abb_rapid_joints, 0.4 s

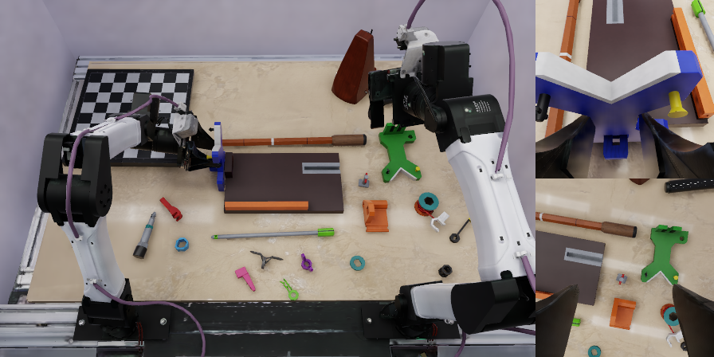R joints 8 76 87 -52 -2 -2, 344 -252 297, 75 13 -65, 18 -98 1, 87. L joints -5 116 72 -29 77 73, 372 115 87, -1 -98 -21, -100 1 -1, 40. Camera -165 -13 957, 48 1 -88, 0 -100 -1
T_ROB_R: MoveAbsJ [8.0,75.5,87.4,-51.8,-1.6,-2.0], vmax, fine, tool0;
T_ROB_R: g_MoveTo 87.2;
T_ROB_L: MoveAbsJ [-5.0,115.5,71.9,-28.9,77.0,72.7], vmax, fine, tool0;
T_ROB_L: g_MoveTo 39.9;

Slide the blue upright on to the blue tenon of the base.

T_ROB_L: MoveAbsJ [-5.5,116.2,72.5,-28.2,77.8,71.8], vmax, fine, tool0;
T_ROB_L: g_MoveTo 28.3;
